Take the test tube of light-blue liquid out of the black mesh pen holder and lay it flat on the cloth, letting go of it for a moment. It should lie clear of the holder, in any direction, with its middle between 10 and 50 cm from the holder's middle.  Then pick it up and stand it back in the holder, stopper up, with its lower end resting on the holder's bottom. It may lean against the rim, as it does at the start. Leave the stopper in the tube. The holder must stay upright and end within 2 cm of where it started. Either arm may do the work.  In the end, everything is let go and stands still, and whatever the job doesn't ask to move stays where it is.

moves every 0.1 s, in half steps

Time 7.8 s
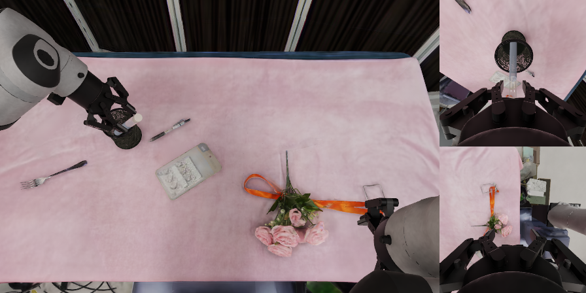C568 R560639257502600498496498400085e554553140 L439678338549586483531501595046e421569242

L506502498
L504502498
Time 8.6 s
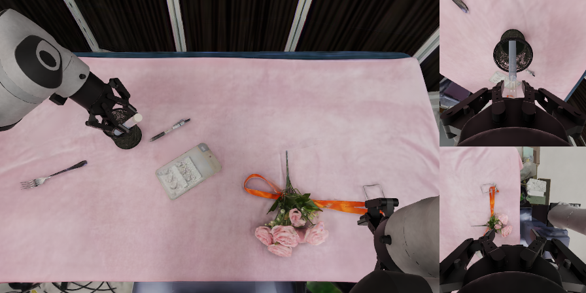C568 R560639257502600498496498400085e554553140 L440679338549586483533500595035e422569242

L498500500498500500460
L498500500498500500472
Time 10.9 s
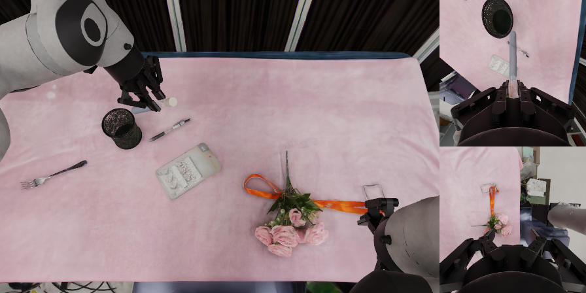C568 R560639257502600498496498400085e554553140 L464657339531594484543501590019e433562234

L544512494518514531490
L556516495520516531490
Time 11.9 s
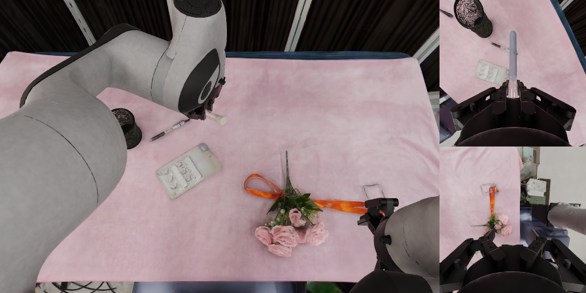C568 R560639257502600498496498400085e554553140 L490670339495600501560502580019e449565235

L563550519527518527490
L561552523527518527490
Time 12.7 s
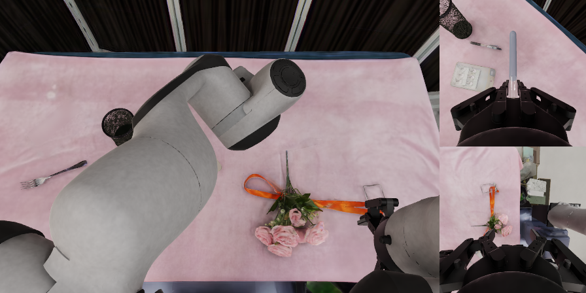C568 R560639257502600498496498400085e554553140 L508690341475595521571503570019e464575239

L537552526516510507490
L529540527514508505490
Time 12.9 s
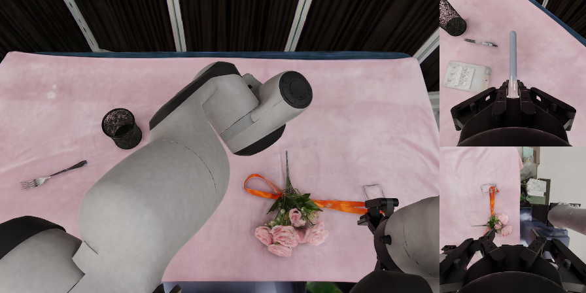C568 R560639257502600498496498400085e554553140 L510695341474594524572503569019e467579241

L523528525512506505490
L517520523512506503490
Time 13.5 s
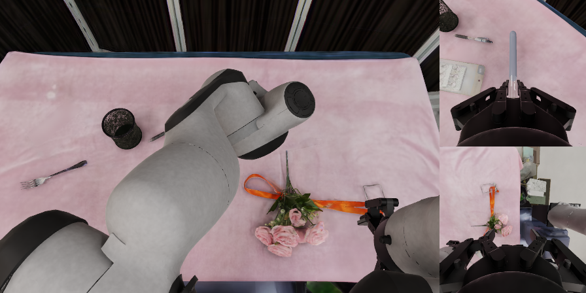C568 R560639257502600498496498400085e554553140 L512701343473593525573503569019e470584243

L511508515508504500490
L511508513510504499490
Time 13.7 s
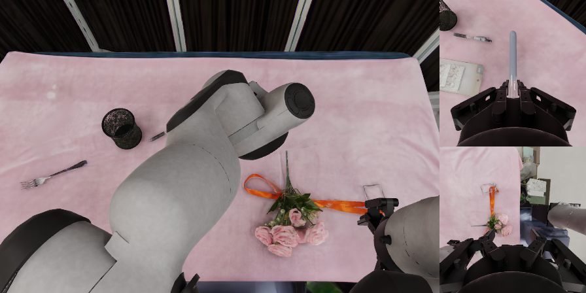C568 R560639257502600498496498400085e554553140 L512703343473593525573503569019e470585243

L511502513510504499490
L509496514508504502490
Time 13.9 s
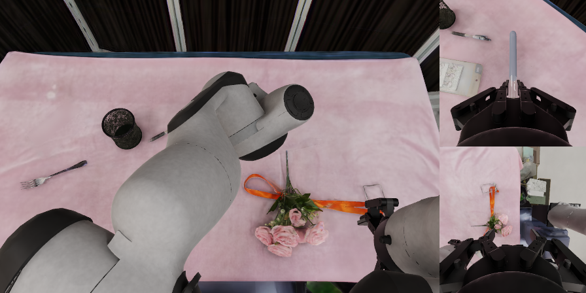C568 R560639257502600498496498400085e554553140 L512704343473593525573503569019e471585243

L509492514508506502490
L509490514508506502490
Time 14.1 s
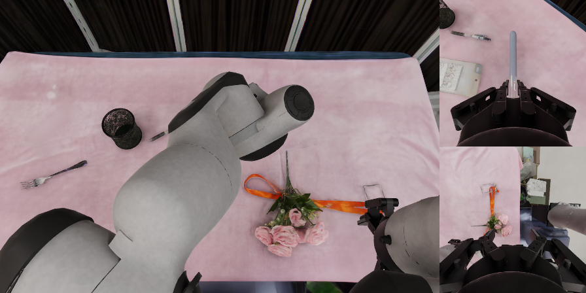C568 R560639257502600498496498400085e554553140 L512704343473593525573503569019e471585243

L507488514508504502490
L507490512508504502490
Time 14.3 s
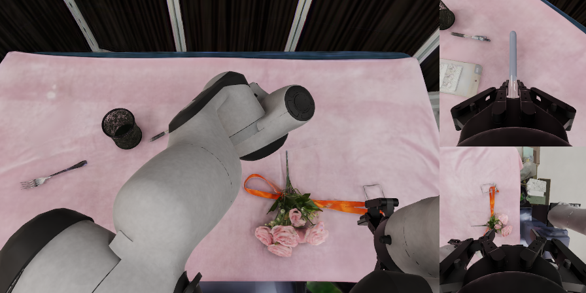C568 R560639257502600498496498400085e554553140 L513703343472592526573502568019e471585243

L506492510506504500490
L506494506
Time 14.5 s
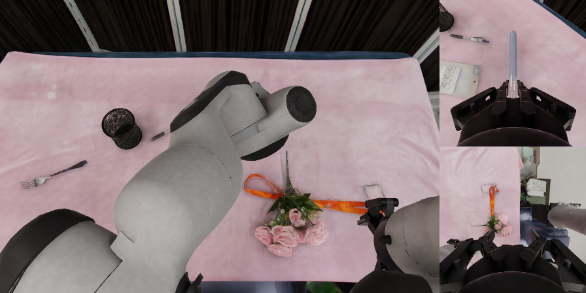C568 R560639257502600498496498400085e554553140 L513703344473592528574501567019e471585243

L502498502
hold
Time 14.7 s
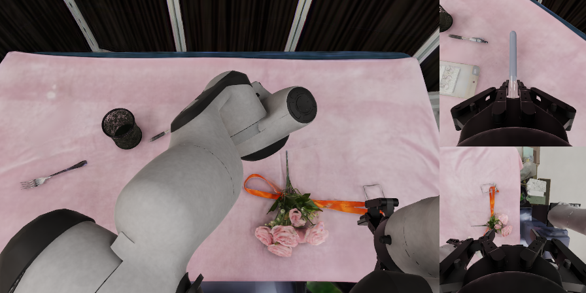C568 R560639257502600498496498400085e554553140 L514703344473592529574501567019e471585243

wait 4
L498508498
L500516498
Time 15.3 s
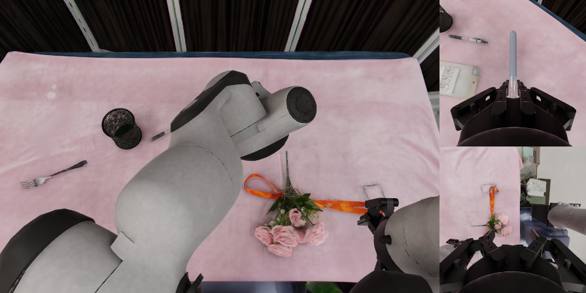C568 R560639257502600498496498400085e554553140 L513703345473592529574500567019e471585243

L500520498
L498524498
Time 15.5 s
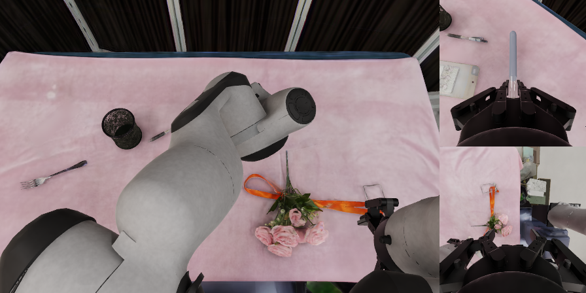C568 R560639257502600498496498400085e554553140 L513704344473592529574500567019e471586243

L498526498
L498522500
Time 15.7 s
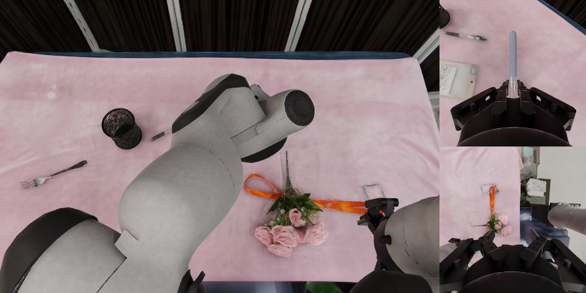C568 R560639257502600498496498400085e554553140 L513706344473592529574501567019e472587244

L500518500
L500514502
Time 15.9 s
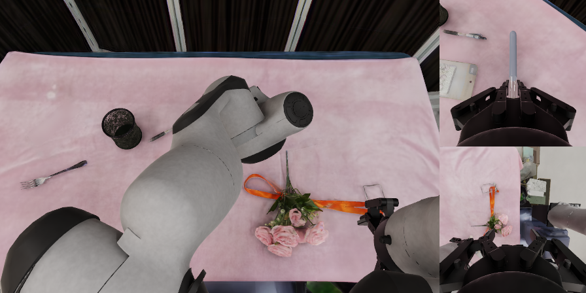C568 R560639257502600498496498400085e554553140 L513707344473592529574501567019e472587244

L502508502
L502506502
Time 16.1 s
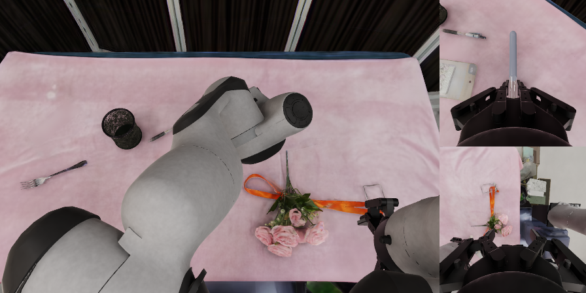C568 R560639257502600498496498400085e554553140 L513708344473592529574501567019e472588244

L502502504
L502502504
L502502504
L502502504
L502502504
L502502504
hold
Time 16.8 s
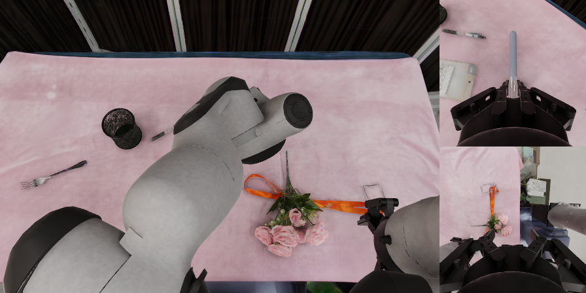C568 R560639257502600498496498400085e554553140 L513708344473592529574501567019e472588244

hold
L500502500500500500540
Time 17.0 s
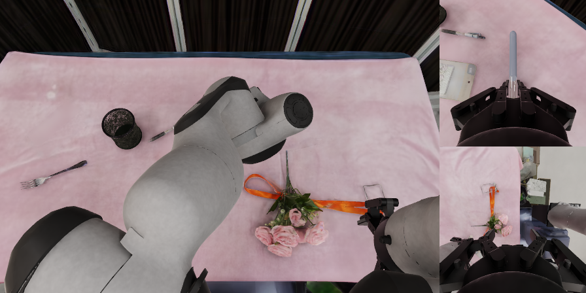C568 R560639257502600498496498400085e554553140 L513708345473592529574500567019e472588244

L500500500500500500540
L500500498500500500540
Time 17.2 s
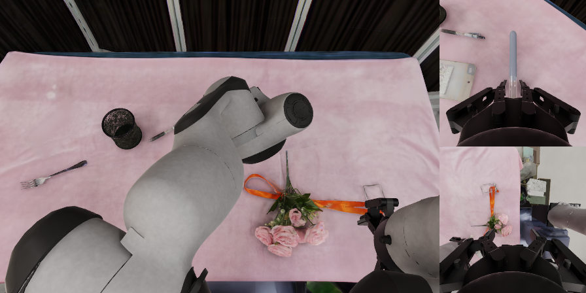C568 R560639257502600498496498400085e554553140 L513708345473592529574500567035e472588244

L500500498500500500540
L500500498500500500540
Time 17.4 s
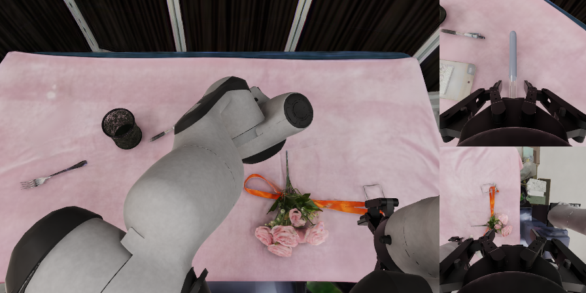C568 R560639257502600498496498400085e554553140 L513708345473592529574500567058e472588244

L498500498500500500533
L498500498500500500521
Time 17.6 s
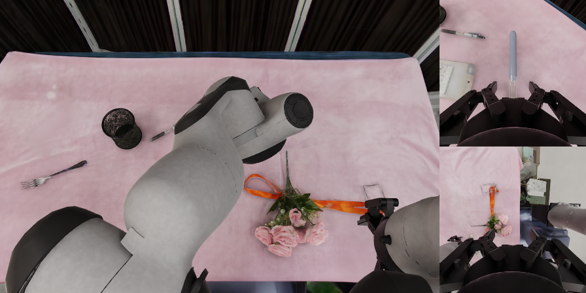C568 R560639257502600498496498400085e554553140 L514708345473592529574500567075e472588244

L498500498500500500510
hold
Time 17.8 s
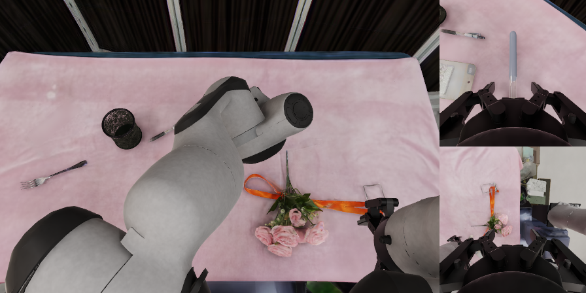C568 R560639257502600498496498400085e554553140 L513708345473592529574500567085e472588244

hold
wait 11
L500498500500500500460
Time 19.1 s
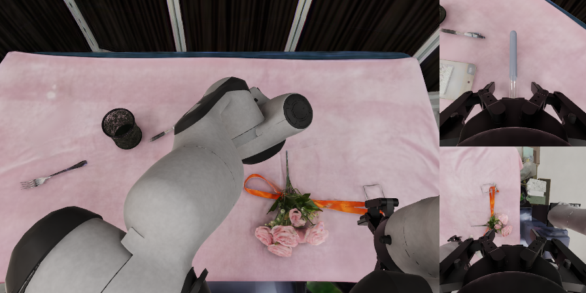C568 R560639257502600498496498400085e554553140 L513708344473592529574500567084e472588244

L500498500500500500460
L500498500500500500460
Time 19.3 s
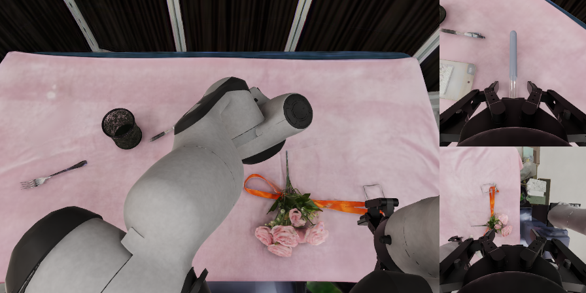C568 R560639257502600498496498400085e554553140 L513708344473592529574500567060e472588244

L500498500500500500460
L500498500500500500460
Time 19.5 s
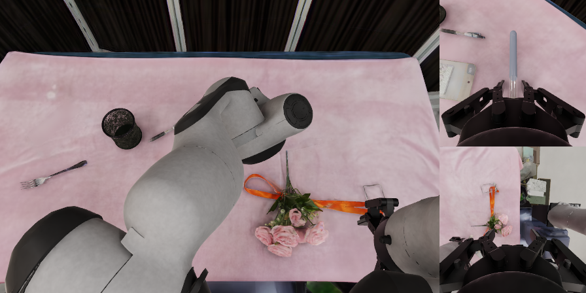C568 R560639257502600498496498400085e554553140 L513708344473592529574500567033e472588244

L500498500500500500460
L500498500500500500474
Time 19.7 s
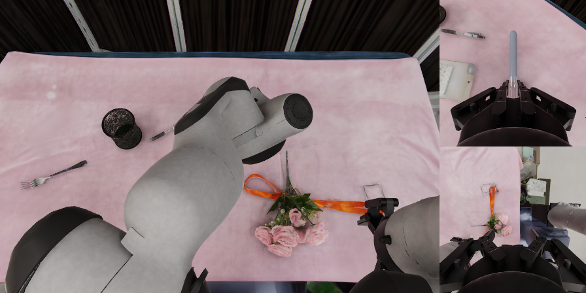C568 R560639257502600498496498400085e554553140 L513708344473592529574500567019e472588244

L500498500500500500482
L500498500500500500482
L500498500500500500482
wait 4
L498474498
L494450498
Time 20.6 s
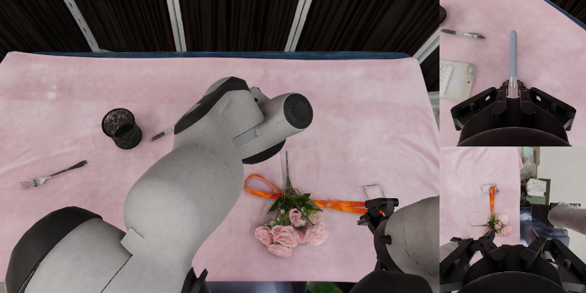C568 R560639257502600498496498400085e554553140 L513708344473592529574500567019e472588244

L476408493
L457376486
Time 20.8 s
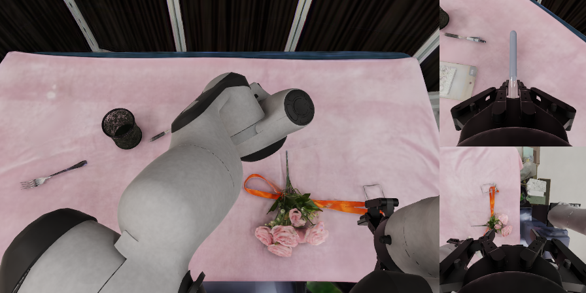C568 R560639257502600498496498400085e554553140 L513702346474591531574498567019e471585243

L431360475490500495490
L412356466481502489490
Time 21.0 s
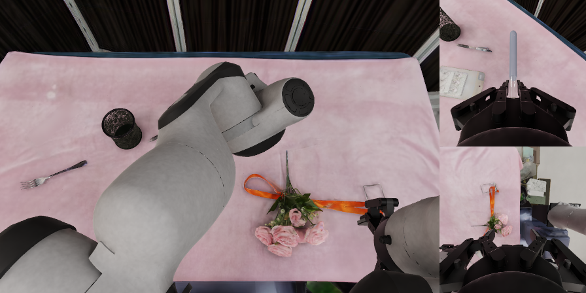C568 R560639257502600498496498400085e554553140 L511694346473591532574498567019e469580240

L396368457467502478490
L387382450458502468490
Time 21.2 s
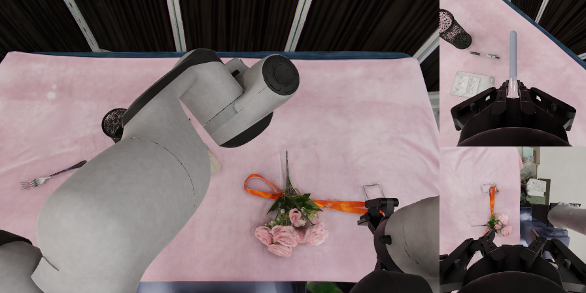C568 R560639257502600498496498400085e554553140 L501681345478594525574499568019e461571237

L383396448454502462490
L385404448454502460490
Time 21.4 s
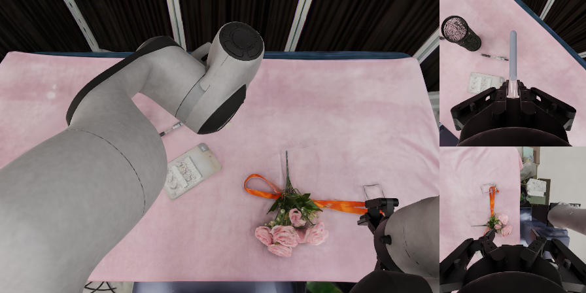C568 R560639257502600498496498400085e554553140 L491673342486598514573501568019e453565234

L387414448456502458490
L393418449456504458490
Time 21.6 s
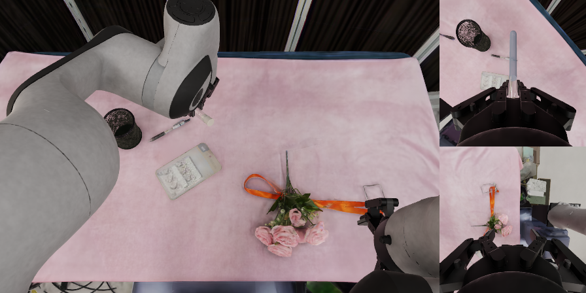C568 R560639257502600498496498400085e554553140 L480666340494600503572502569019e446561232

L412432454462504460490
L428442462466506464490
